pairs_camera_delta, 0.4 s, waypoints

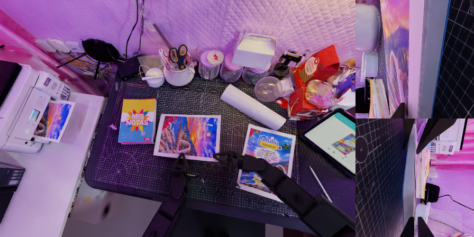R 160 159 739, -92 -16 36, -29 -33 -90, 3. L 22 170 781, 11 -77 63, 23 64 74, 19. Camera 828, -8 -32 -94

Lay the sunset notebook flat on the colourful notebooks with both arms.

R: position x=+2 y=-1 z=+3 rotation rx=-8.1 ry=-2.5 rz=+2.2 grip=-3 | L: position x=-3 y=-4 z=-9 rotation rx=+5.5 ry=-5.8 rz=+1.1 grip=-19
